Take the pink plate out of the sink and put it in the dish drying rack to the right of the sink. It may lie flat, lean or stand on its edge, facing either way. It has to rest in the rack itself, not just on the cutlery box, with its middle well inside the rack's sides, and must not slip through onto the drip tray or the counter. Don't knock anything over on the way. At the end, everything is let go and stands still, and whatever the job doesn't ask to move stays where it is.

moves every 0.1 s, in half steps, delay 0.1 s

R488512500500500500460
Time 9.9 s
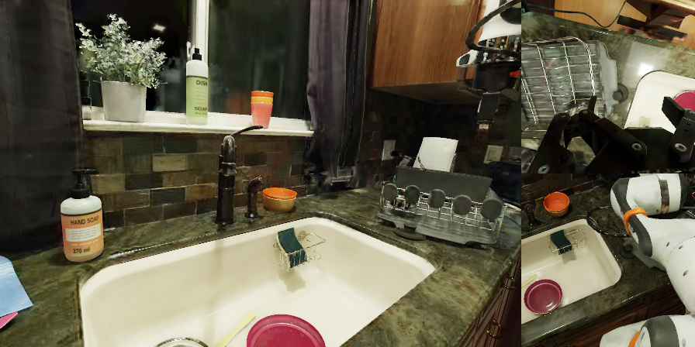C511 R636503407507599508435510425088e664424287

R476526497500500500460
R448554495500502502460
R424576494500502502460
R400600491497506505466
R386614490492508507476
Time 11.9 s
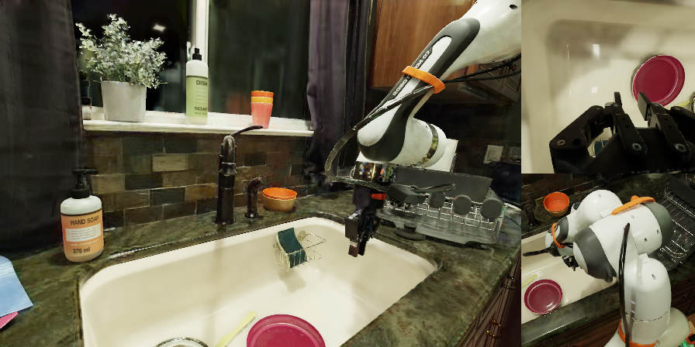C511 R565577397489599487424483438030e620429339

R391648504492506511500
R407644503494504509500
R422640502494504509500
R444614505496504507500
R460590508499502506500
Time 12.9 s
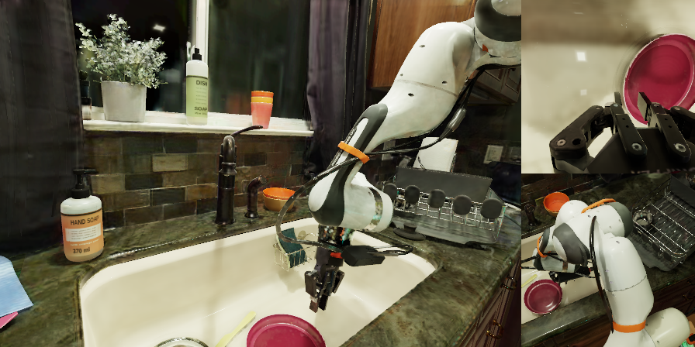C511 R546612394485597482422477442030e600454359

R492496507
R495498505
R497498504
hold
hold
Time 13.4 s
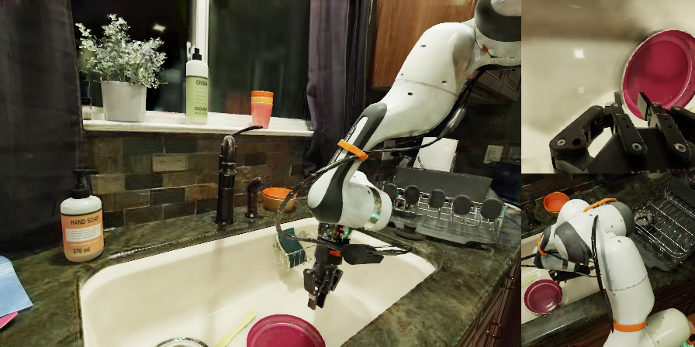C511 R545611395482597482423475442030e600454359

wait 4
R501514496
R499526494
R496548489
R493566484502500498500
R491574486
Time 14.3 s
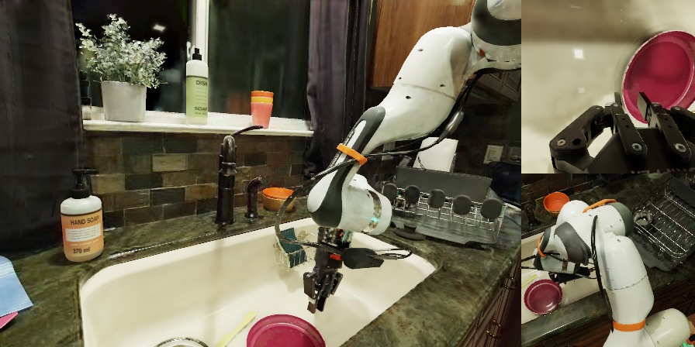C511 R544614394482597482422475442030e600456360

R488576489
R487560495
R488546500
R489526504
R491514504
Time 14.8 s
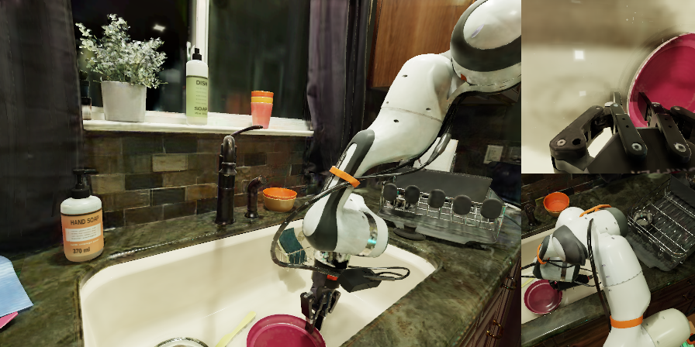C511 R543625391483597483422476442030e596464363

R493506503500500502470
R495504503500500502470
R498502502500500500474
R500504502500500500484
R500504500500500500494
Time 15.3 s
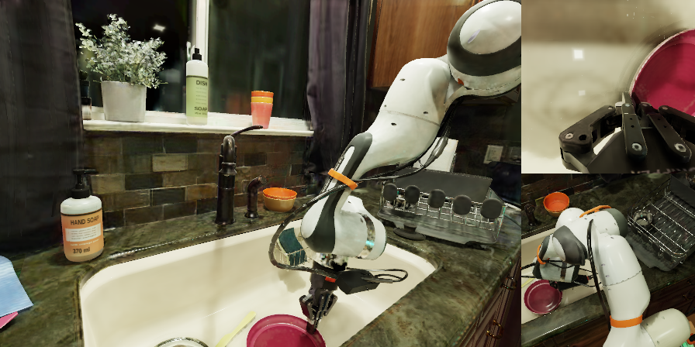C511 R543626391483597483422476442004e596466364

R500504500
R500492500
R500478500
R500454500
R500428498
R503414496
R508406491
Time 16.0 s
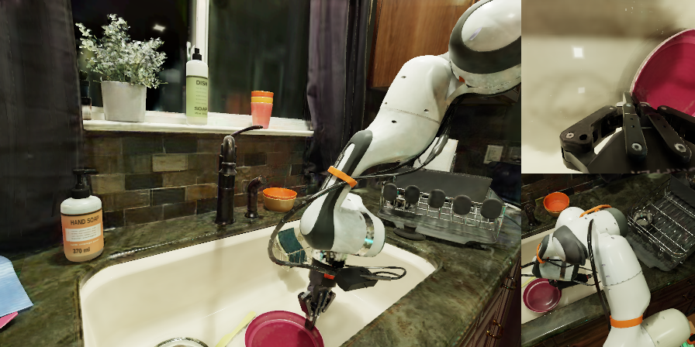C511 R541624393481597484423475442003e596464364

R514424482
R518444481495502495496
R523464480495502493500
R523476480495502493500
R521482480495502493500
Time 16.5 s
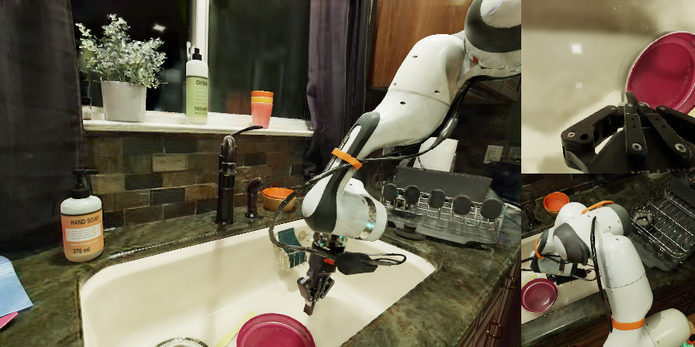C511 R540616394480597484423475441000e599458361

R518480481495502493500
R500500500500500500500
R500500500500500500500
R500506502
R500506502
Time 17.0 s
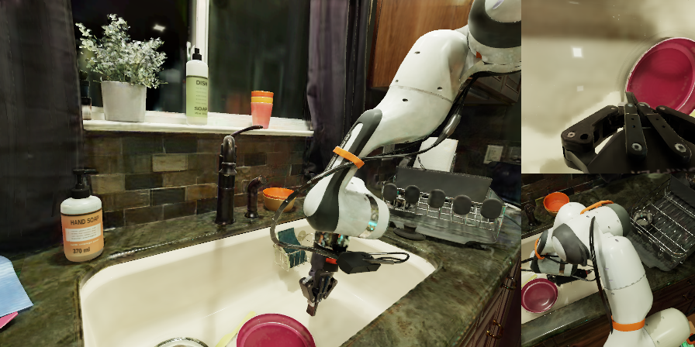C511 R541615392481597483423475442000e598457360

R500506502
R499506504
R499506504
R497508504500500500530
R495510505500500500530
R491516506502500502527
R486520507502500502517
R478536508504500503507
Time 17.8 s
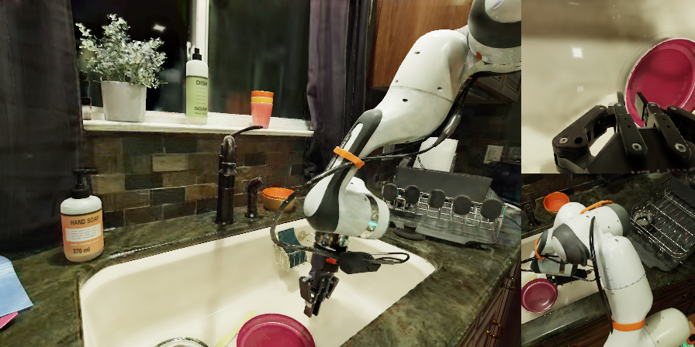C511 R542615392482597483422475442026e598457360

R472548508
R468562508
R468570506
R472566506
R474556507
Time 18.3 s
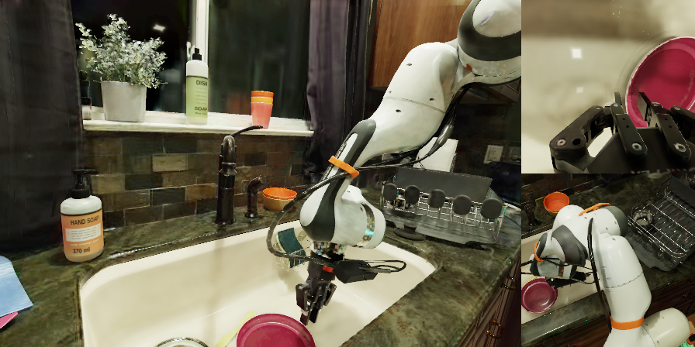C511 R540621391482597483422475442029e596461362

R478540510
R479528512505500503500
R481518512505498503470
R483514511505498503470
R484514509504498503474
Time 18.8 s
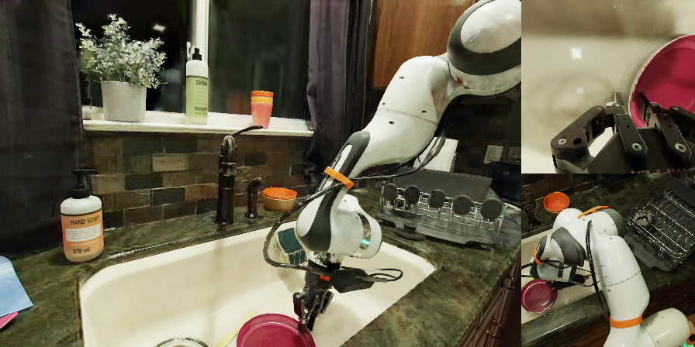C511 R539625391481597483422475442021e595466363

R486514509504498503484
R488514508504498503494
R495514505
R499514504
R502512502
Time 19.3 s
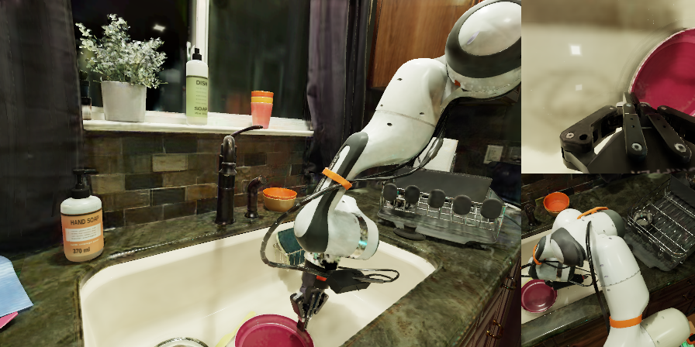C511 R536626392480597484423475442003e594467363

R504504501
R506496501
R506480499
R506464499
R508444500
R508426500
R511418496
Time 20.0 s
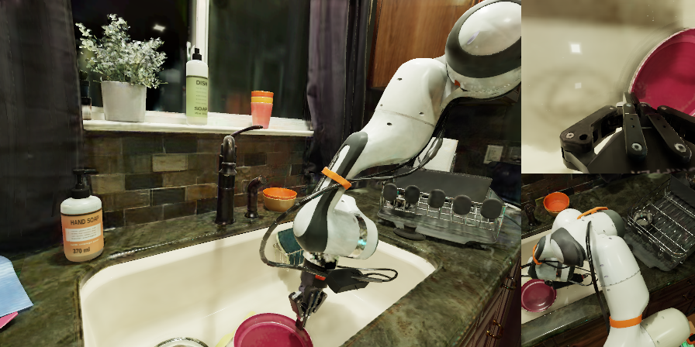C511 R535625393480597485423475441003e594466363

R514416491
R519432486495502497497
R522448482495502495497
R523460480495502495497
R523468480493502494497
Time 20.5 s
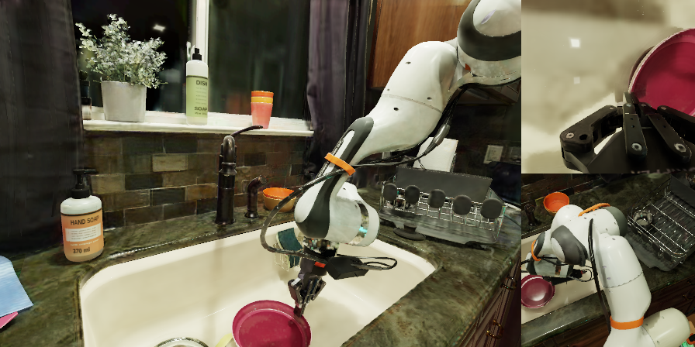C511 R534617394478597487424475440003e596461361

R520470482493502494497
R518470483495502495497
R515470489
R508474491
R503482495
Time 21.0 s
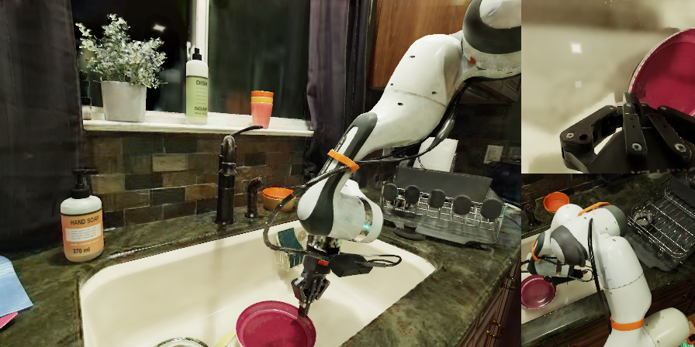C511 R536615392480597485423475441003e597459360

R500492498
hold
R499506504
R497508504
R497508504
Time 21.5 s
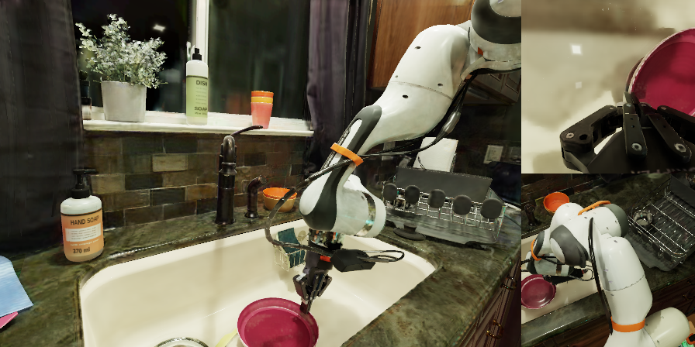C511 R537613392481597485423475441003e597456358

R495508503
R495508503
R495508503
R495508503
R495506503
R495504505
R495502505
R495502505
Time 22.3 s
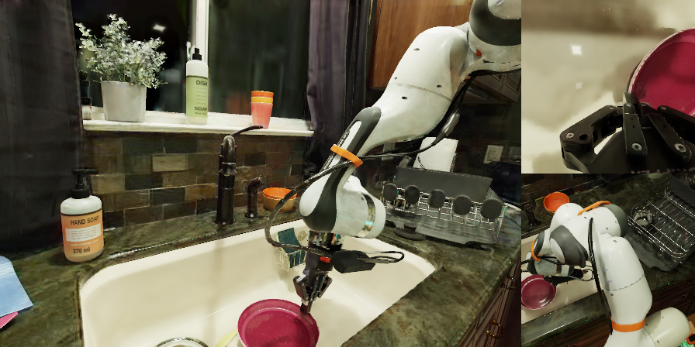C511 R537613392481597485423475441003e597457358

R497500504
hold
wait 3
R509486504
R518470510
R537440518500504500497
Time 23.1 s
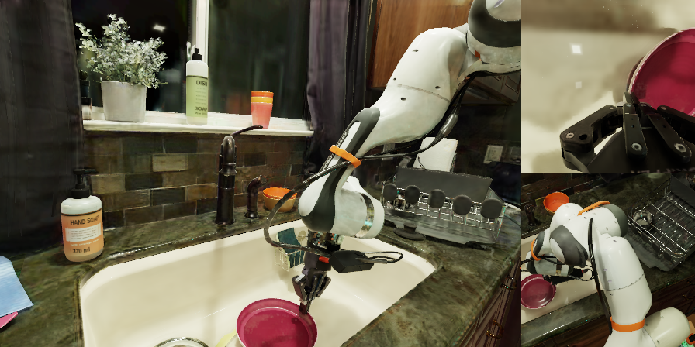C511 R537613392481597485423475441003e598456358

R557412522498506500497
R581376521496512499497
R601350515494518499497
R615334506492528498497
R624326495490538498497
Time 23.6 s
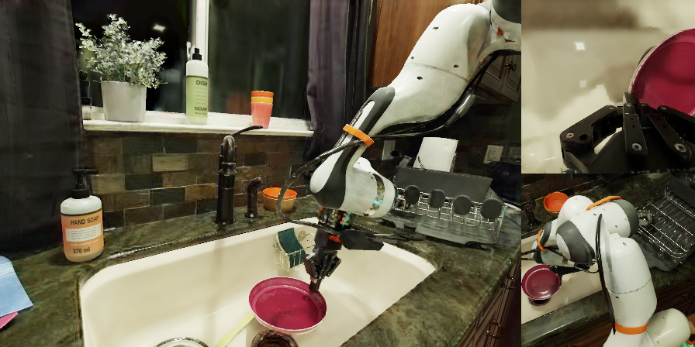C511 R545600400479597487419475446003e605447355

R626324485488544498497
R623326479488548498497
R619328476488550498497
R618330474488552498497
R614332475488552498497
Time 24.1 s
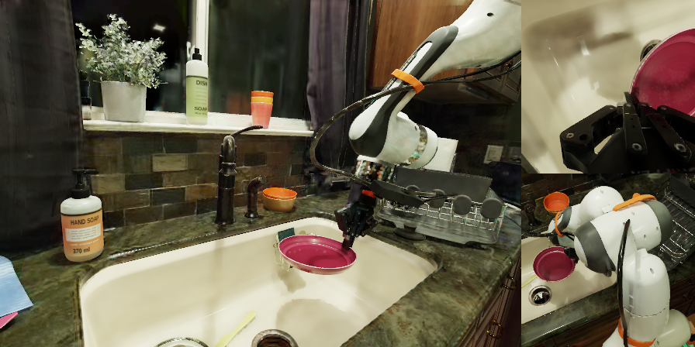C511 R565572405477597488408475471003e623428340

R612334474488552500497
R611340478488552500497
R612346483490552500497
R614356491490552500497
R617366496490552500497
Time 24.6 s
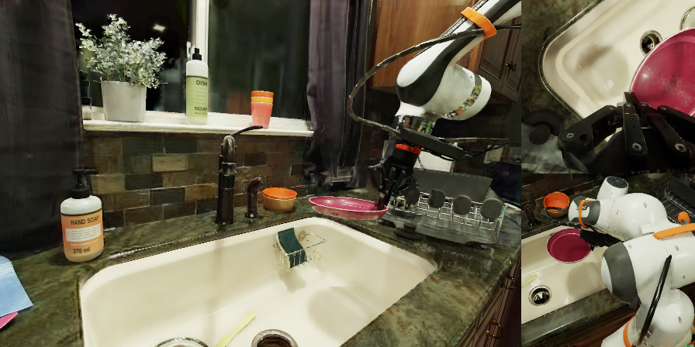C511 R584544406475596490403476503003e642419320

R622382505490552500497
R622396511490552500497
R622410523490550500497
R622422532490550498497
R622438540490550498497
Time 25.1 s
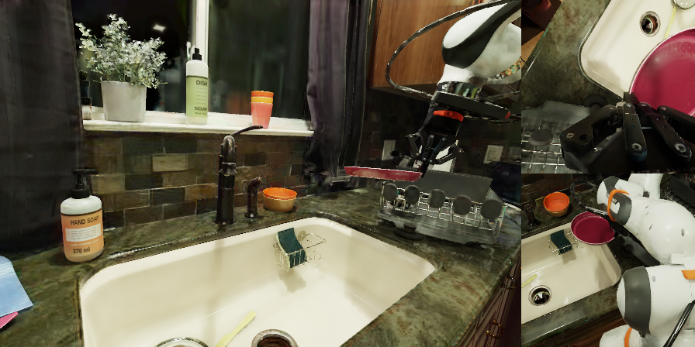C511 R607524411473596494409477535003e652419306

R621450546488550498497
R620466550488550500497
R619476556488550500497
R618486561486550499497
R617492567486550497497
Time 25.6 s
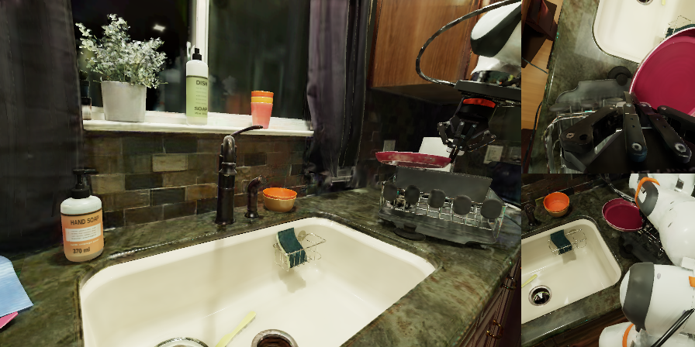C511 R632516421473596499425479563003e654419306

R614494571486550497497
R611496574486550497497
R608502578484550499497
R608508582486550499497
R600532586485544501497
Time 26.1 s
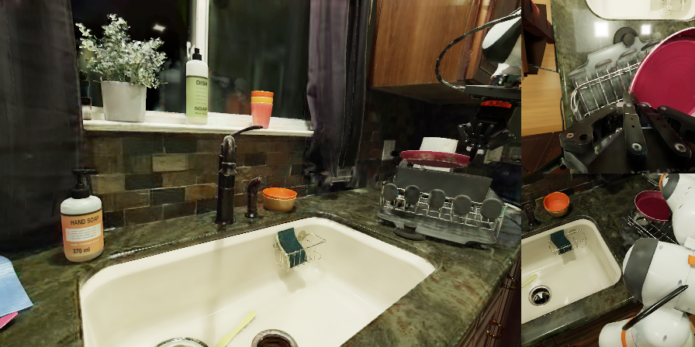C511 R655516433475597502448485584003e652419317

R591554591487540503497
R566594583489532504497
R547624577491524504497
R529636567495516503497
R519632557500508502497
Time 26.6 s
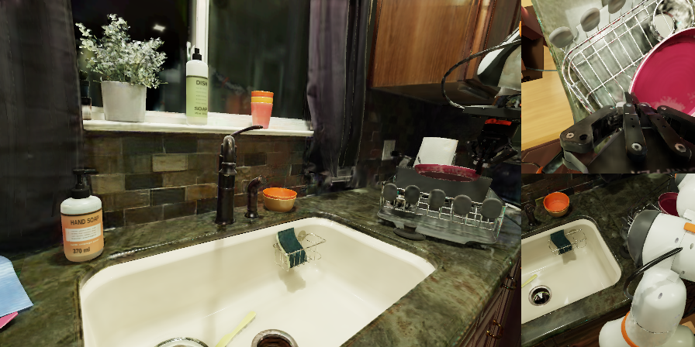C511 R671529445476597501467491594003e651423336

R511606545
R507578536
R503546527505500505497
R499524524505500505497
R497510516505500505497
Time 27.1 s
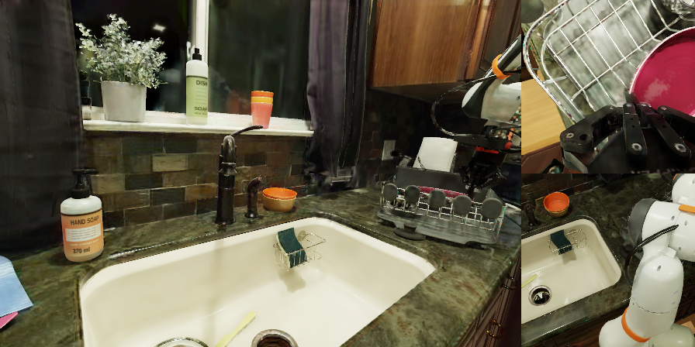C511 R674547450477597500470493595003e649429350

R494510511503500505497
R492508511
R492508509
R492508509
R492508509
R492508509
